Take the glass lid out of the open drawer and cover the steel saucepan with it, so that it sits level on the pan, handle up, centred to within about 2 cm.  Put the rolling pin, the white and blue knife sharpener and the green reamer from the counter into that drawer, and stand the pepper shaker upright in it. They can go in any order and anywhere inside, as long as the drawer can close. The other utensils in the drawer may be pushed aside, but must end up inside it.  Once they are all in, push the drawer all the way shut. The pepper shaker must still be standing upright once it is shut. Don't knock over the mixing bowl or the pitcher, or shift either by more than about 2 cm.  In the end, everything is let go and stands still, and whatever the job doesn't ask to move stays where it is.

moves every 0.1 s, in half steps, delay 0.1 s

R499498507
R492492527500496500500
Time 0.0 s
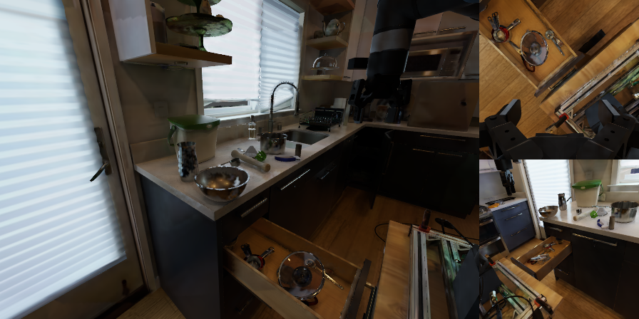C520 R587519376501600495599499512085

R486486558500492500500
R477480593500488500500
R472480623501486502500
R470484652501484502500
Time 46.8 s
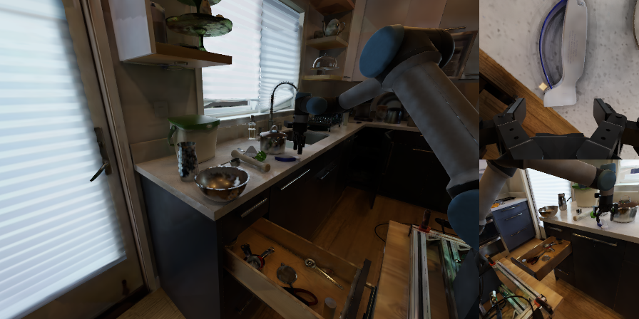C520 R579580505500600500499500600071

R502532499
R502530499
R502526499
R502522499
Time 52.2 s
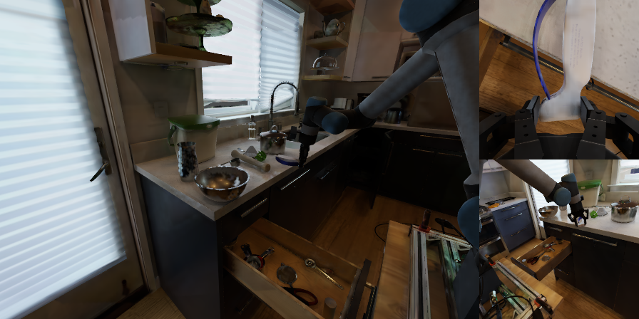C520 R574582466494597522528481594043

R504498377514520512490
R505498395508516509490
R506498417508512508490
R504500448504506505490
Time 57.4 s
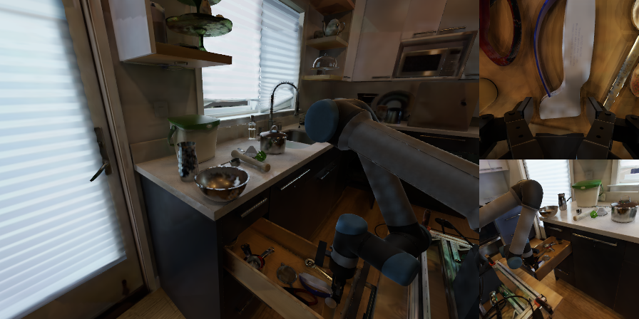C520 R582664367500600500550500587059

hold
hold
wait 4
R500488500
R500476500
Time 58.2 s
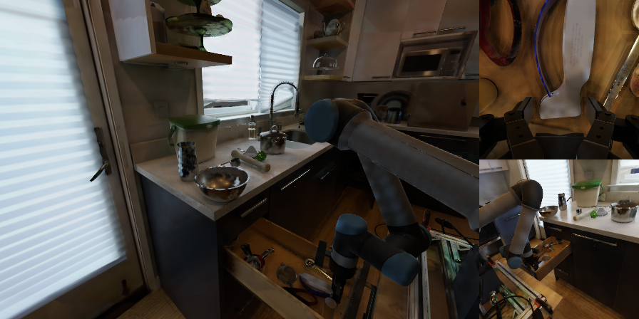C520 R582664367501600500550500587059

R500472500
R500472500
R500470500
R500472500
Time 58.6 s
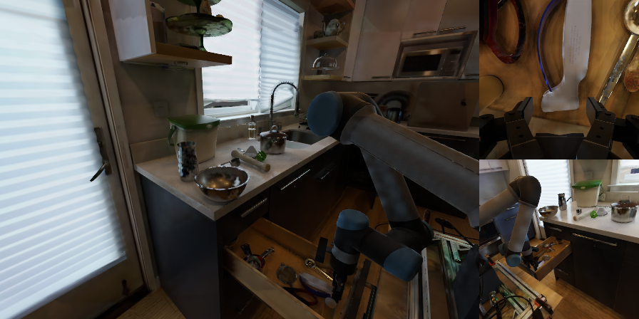C520 R582660367501600500550500587059

R500484500
R500494500
hold
hold
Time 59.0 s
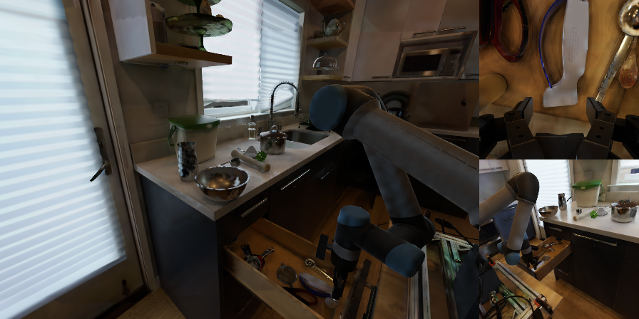C520 R582657367501600500550500587059

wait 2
R496498506
R485492522501500502500
R470484546503502503500
R455470572504504505500
R440456593507506506500
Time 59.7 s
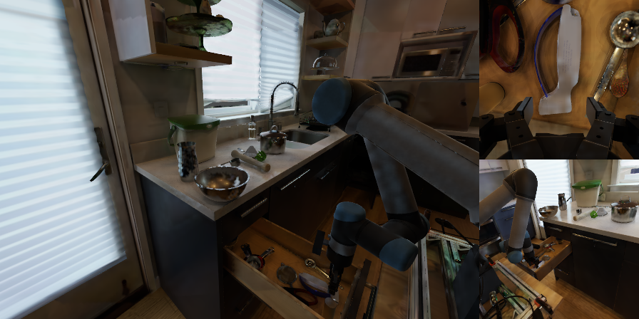C520 R579655372500600501550500586059

R430436611508506508500
R421416621509506507500
R417392625510506509500
R413370627510508509500
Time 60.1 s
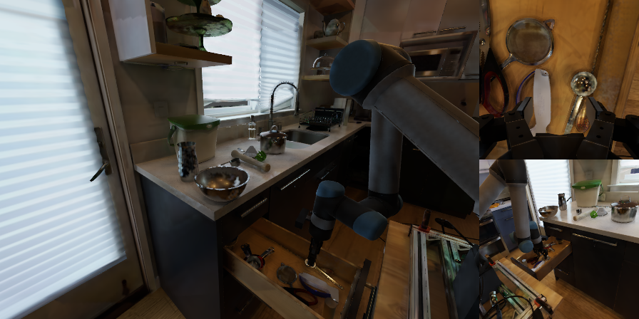C520 R566643392496600505554498584059

R417348621510508509500
R421330610510508509500
R430320595510508509500
R440316578510508509500
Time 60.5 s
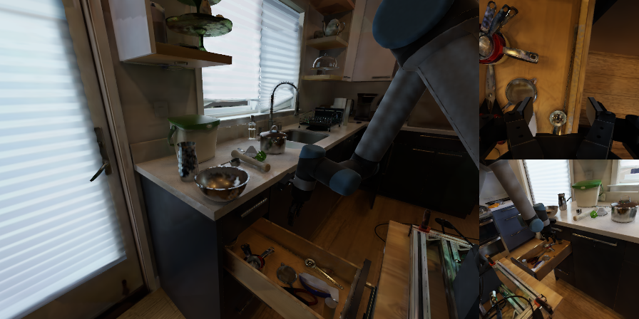C520 R552616413491599512558496581059

R452322560508506508500
R464334542508504508500
R473358529505504507500
R481390517505504507500
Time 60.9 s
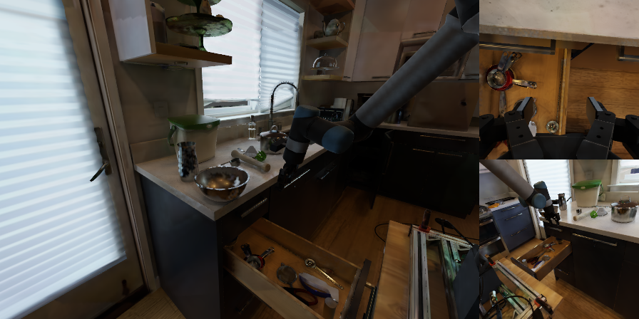C520 R544585423487598517561495579059

R487432510
R493470503
R496490502
hold
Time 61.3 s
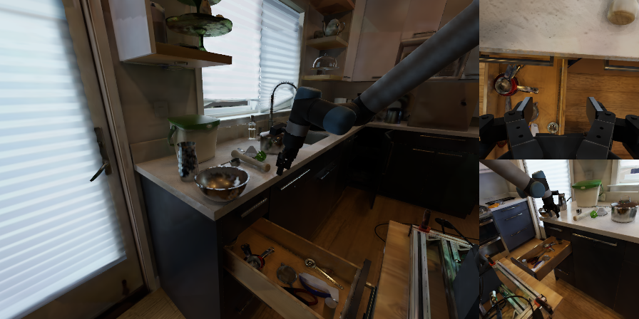C520 R542573425485597518562495578059

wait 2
R494498507
R486496523500502500500
R474494546499504498500
R463494570497506499500
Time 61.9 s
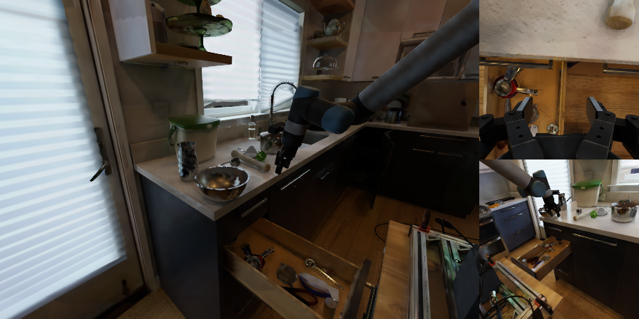C520 R541572427485597519563495578059

R452496590497508499500
R444496607496508500500
R439496617495510498500
R440500624493510499500
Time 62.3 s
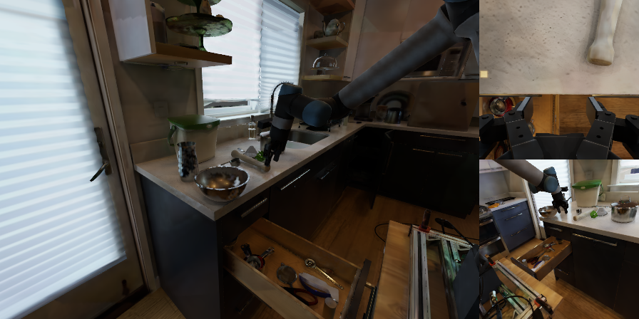C520 R532570444486597518566496575059

R439502626495512498500
R441506626495512498500
R444510622495512498500
R450514613493512499500
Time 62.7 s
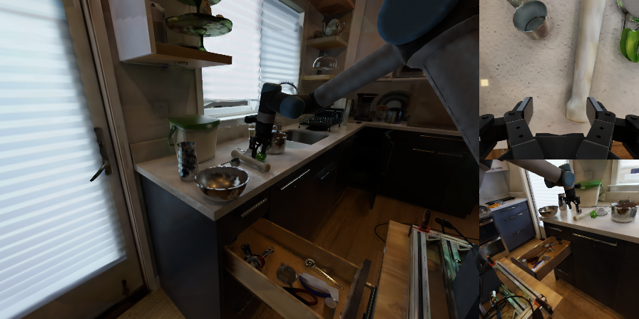C520 R520569466488598515571498570059

R457516603495512498500
R463518592495512498500
R469520581495510498500
R476520567495508498500
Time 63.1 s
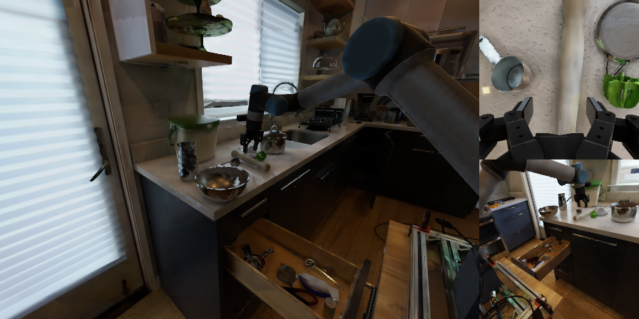C520 R512571485490599513576499565059

R485520550497506497500
R490518537497506499500
R496514521
R500510511
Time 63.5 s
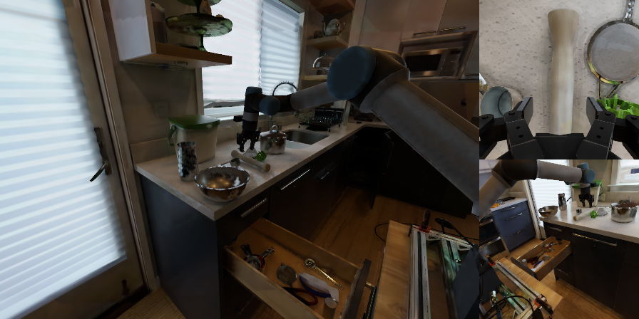C520 R509573493491599511579500562059

R502510504
R502510504
R501510502
R503506501
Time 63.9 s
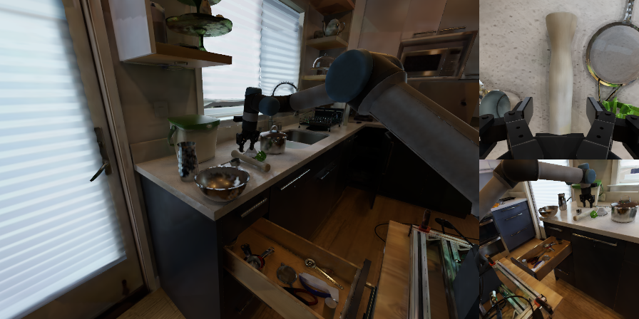C520 R509574494491599511579500561059

hold
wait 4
R498512501
R499524503
R497534503
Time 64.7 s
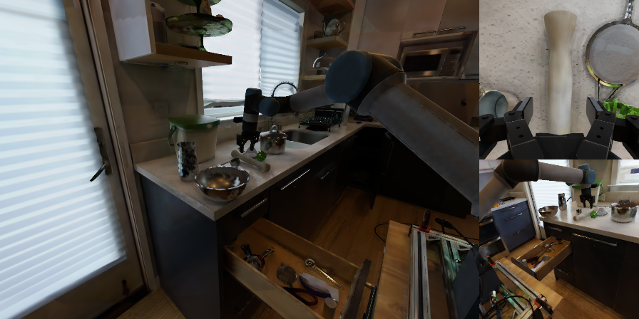C520 R509575494491599511579500561059

R499530503
R496530502
R496526502
R496528502
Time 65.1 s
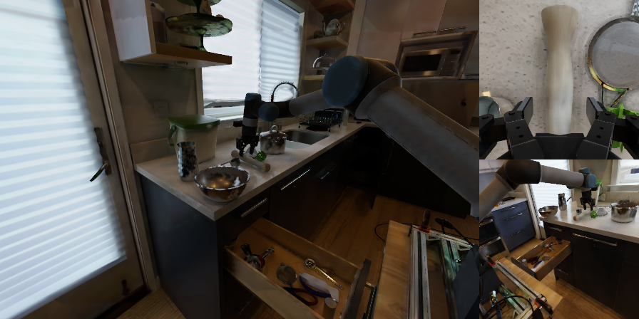C520 R509581495491599511579500561059

R498524501
R498518501
R498514501
R498512501
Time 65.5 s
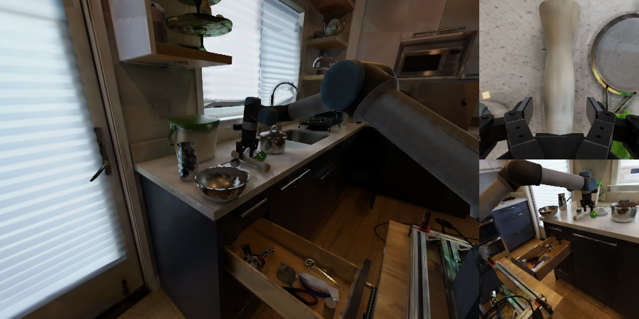C520 R508585495491599511579500561059

R498510501
R498506501
R498504501
hold
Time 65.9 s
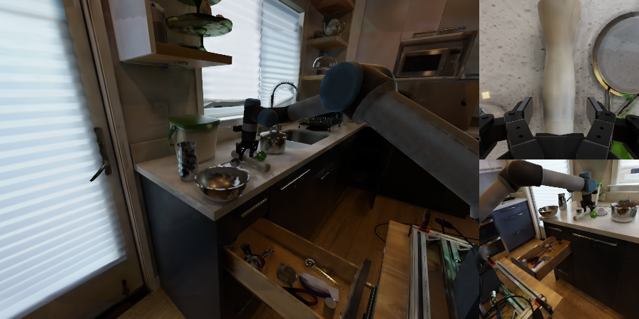C520 R508586495491599511579500561059

hold
R498500501
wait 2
R499500498500500500460
R499500498500500500460
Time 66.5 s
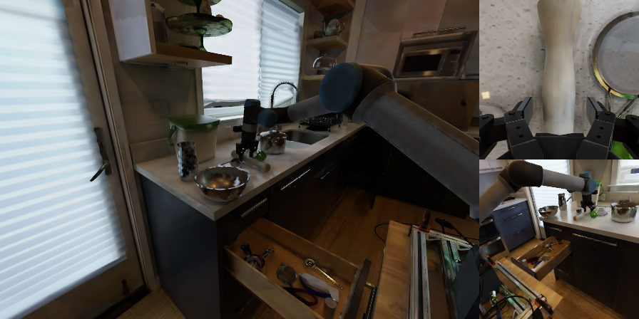C520 R508587496491599511579500561058

R499500498500500500460
R498498501500500500460
R498498501500500500467
R500500500500500500467
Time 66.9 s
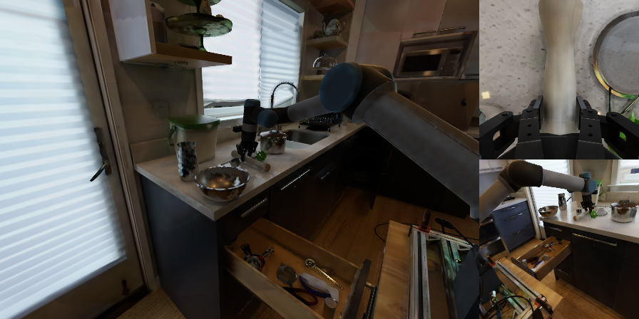C520 R508587496491599511579500561033

R499500498500500500467
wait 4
R502486499
R502474499
R500476500
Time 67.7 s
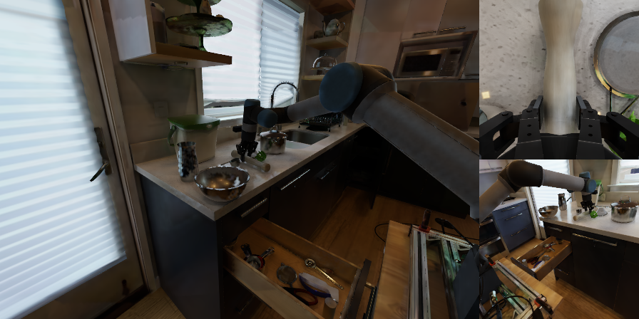C520 R508586495491599511579500561033

R501474502
R501468502
R501470502
R501480502
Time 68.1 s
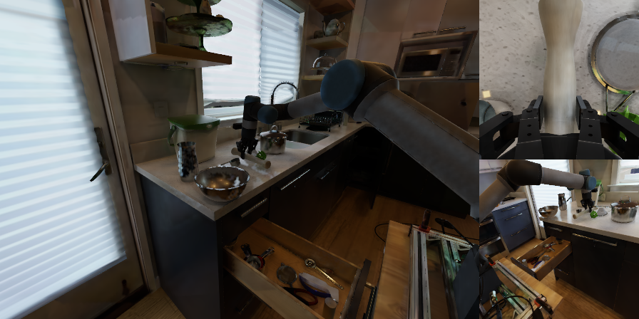C520 R508582495492599510579500561033

R499490503
R499490503
R499492503
R501494502
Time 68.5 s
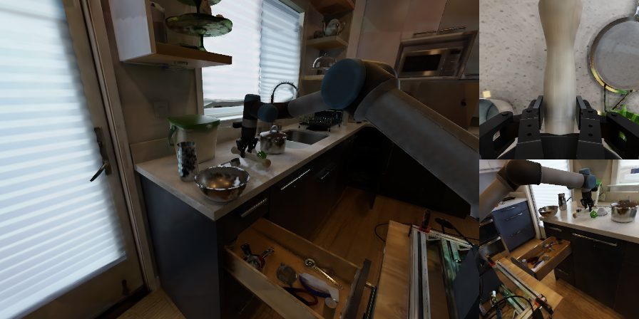C520 R508581495491599510579500561033

R501494502
R501496502
hold
hold
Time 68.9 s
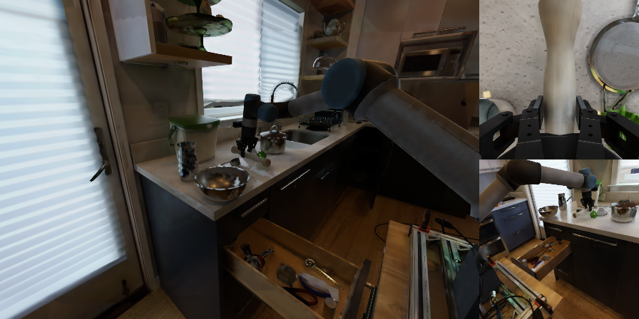C520 R508581495491599511579500561033

R503498497
R508494488499500498490
R517492473498498496490
R525488457499496494490
R534488437499496492490
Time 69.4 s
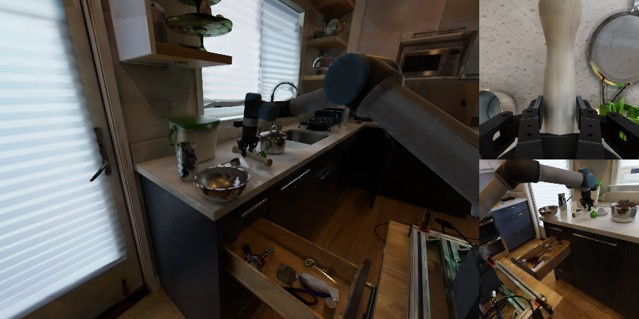C520 R510580492493599510579499562033

R543484423498494490490
R554484407498494490490
R563484393497492488490
R572486378497492488490
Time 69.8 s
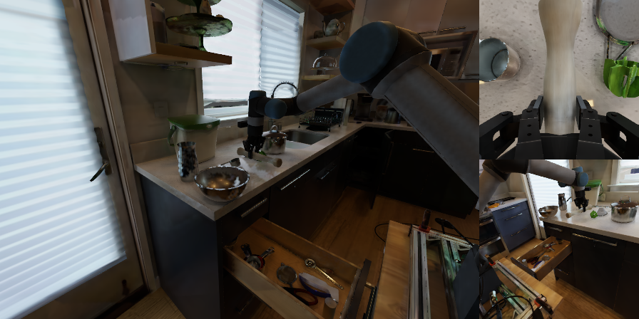C520 R519577478498600509576496564033

R578490368496490486490
R587494358497490488490
R594498349496490486490
R601502344496492486490
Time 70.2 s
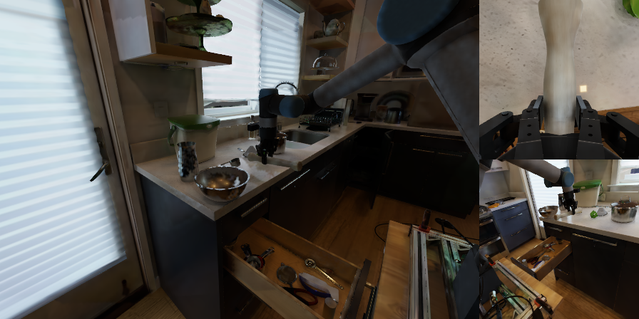C520 R534575454506600507572491569033

R602506341496492486490
R603512345497492488490
R600516348497490488490
R596518359497490488490
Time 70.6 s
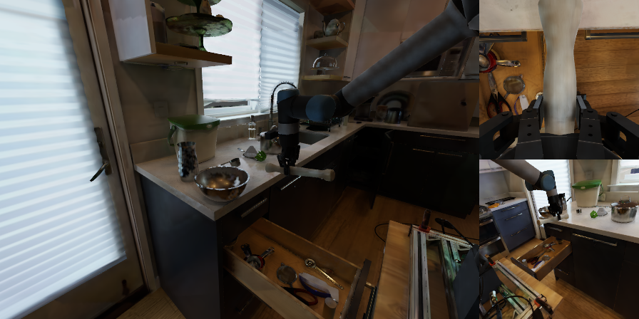C520 R553576426514599505568487572033

R588520371496492491490
R580520387496494491490
R566518406497494493490
R549514431499496494490
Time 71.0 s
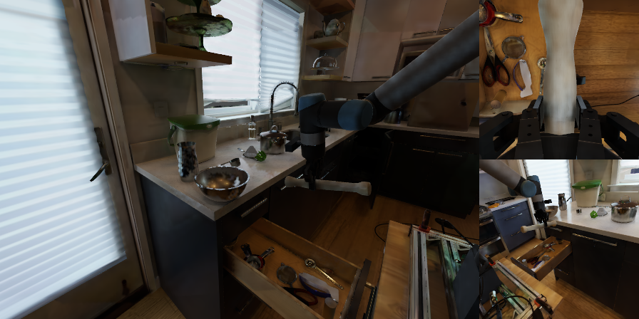C520 R568579403519598504563484576033

R529510457
R514506481
R504504494
hold
